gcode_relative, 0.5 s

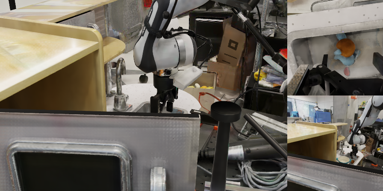R 544 -337 23, -1 -2 -100, 5 100 -2, 78. Camera 90 635 626, 43 -79 -44, -88 -48 0

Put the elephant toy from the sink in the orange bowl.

G91 G1 X-0.4 Y0.2 Z-8.5 A0.0 B0.0 C0.0 S78.0
